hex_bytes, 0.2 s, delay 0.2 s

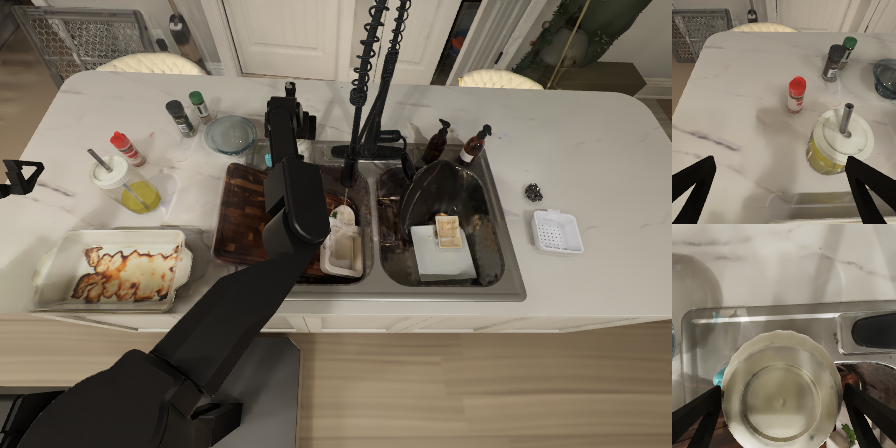R -100 654 610, 1 91 42, 100 0 -2, 92. L -658 519 373, 1 57 82, 100 0 -1, 99. Base. Camera 792, 4 90 44, 100 -4 0

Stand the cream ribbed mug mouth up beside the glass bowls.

80B80D7E68017F67FE7D27FB80C8007F17F17EE01E800800800
